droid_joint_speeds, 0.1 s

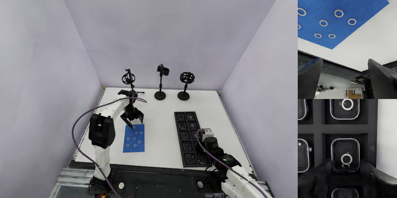R joints 16 38 14 -24 11 13, 201 -271 36, 70 0 -71, 0 -100 0, 43. L joints -18 120 106 -82 8 -56, 331 145 107, -13 -9 -99, 63 -78 -1, 70. Camera -77 43 832, 66 2 -75, 0 -100 -3

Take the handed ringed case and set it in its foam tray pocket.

[-0.02, 0.02, 0.01, 0.01, -0.01, -0.01, 1.00, 0.00, 0.00, 0.00, 0.00, 0.00, 0.00, 0.20]
